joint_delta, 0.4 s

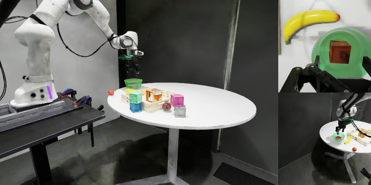R joints 11 39 -13 -98 12 136 -9, 677 -15 120, 2 0 -100, -3 100 0, 85. Camera -281 -1018 355, 69 67 -26, 70 -72 0

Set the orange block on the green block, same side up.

R507518502538496469517499
